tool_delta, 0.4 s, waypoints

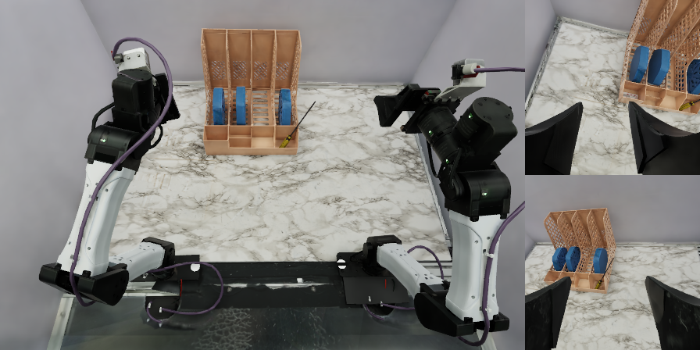R 305 497 460, -22 7 97, 96 18 20, 87. L -231 593 517, -13 39 91, 97 -13 19, 56. Camera 967, 3 88 48, 100 -3 0

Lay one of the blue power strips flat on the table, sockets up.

L432567632495491512499
